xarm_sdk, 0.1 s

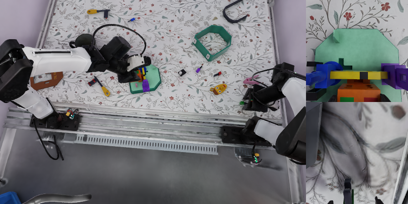R 137 -398 29, 1 25 -97, -99 13 2, 43. L 221 75 62, 15 -55 -82, -97 -26 0, 44. Camera -154 -21 854, 31 2 -95, 8 -100 1
right.set_servo_cartesian([137.2, -398.0, 29.2, 178.8, 14.3, -97.9])
right.set_gripper_position(394)
left.set_servo_cartesian([220.8, 75.1, 61.9, -179.9, -34.7, -75.0])
left.set_gripper_position(399)

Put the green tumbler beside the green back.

right.set_servo_cartesian([143.8, -396.3, 25.4, 179.8, 14.8, -98.1])
right.set_gripper_position(405)
left.set_servo_cartesian([222.7, 68.3, 64.8, -180.4, -35.4, -74.9])
left.set_gripper_position(254)
